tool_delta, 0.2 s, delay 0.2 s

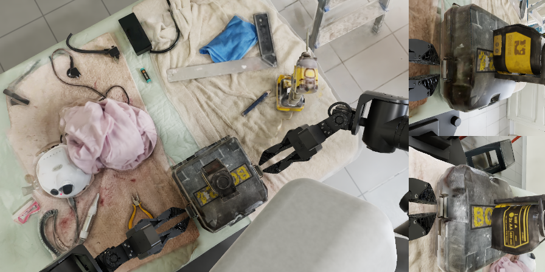R 163 1031 113, -68 62 -39, -51 -1 86, 12. L -54 1031 -20, 67 62 40, 51 1 -86, 13. Camera 1076, 0 98 19, 100 0 0

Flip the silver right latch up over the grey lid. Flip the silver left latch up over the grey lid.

R516500502500500500499 L515499501500500500499
